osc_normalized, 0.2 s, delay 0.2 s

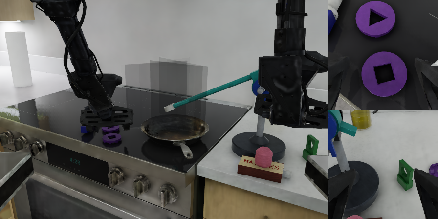R 340 -295 174, 85 -47 -25, -49 -87 -2, 68. L 552 175 39, 78 4 -63, 5 -100 0, 77. Camera -290 7 397, 94 0 -33, 0 -100 0

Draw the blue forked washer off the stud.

[0.160, 0.064, 0.051, -0.068, -0.109, 0.009, -0.77, 0.000, 0.000, 0.000, 0.000, 0.000, 0.000, -1.00]
